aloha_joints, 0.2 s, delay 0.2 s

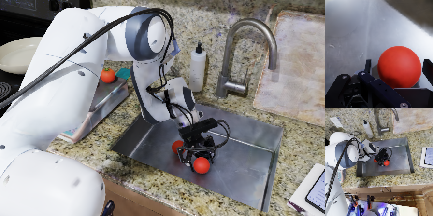R joints 13 53 -12 -104 -30 132 -19, 524 -101 23, -27 -55 -79, -78 60 -15, 77. Camera -92 -307 825, 66 41 -63, 53 -85 0
[0.230, 0.930, -0.214, -1.812, -0.520, 2.301, -0.332, 0.87]

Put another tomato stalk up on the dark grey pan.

[0.230, 0.930, -0.214, -1.812, -0.521, 2.302, -0.332, 0.41]
